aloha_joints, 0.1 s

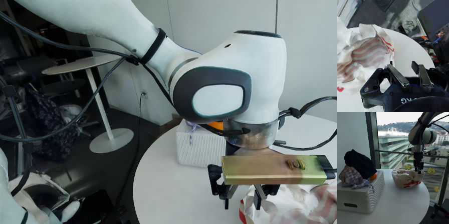R joints 7 1 -29 -138 2 134 -79, 432 -177 192, -8 4 -100, -82 57 9, 61. Camera 192 -399 571, 40 82 -40, 85 -50 -17
[0.123, 0.019, -0.515, -2.401, 0.031, 2.333, -1.384, 0.70]

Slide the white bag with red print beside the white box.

[0.116, 0.061, -0.521, -2.363, 0.067, 2.340, -1.448, 0.71]
